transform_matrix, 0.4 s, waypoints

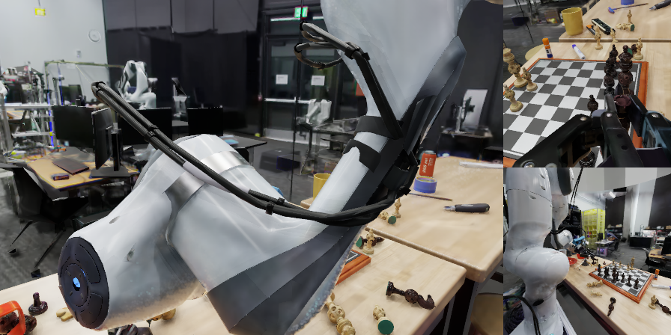R 398 115 169, 32 -91 -28, -95 -29 -15, 16. Camera 58 465 412, 72 -65 -24, -67 -74 3
matrix: -0.054 -0.946 0.319 0.398 -0.314 -0.287 -0.905 0.115 0.948 -0.149 -0.281 0.169; gripper: 0.016

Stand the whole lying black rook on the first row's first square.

matrix: 0.075 -0.954 0.291 0.416 -0.231 -0.301 -0.925 0.102 0.970 0.002 -0.243 0.119; gripper: 0.000
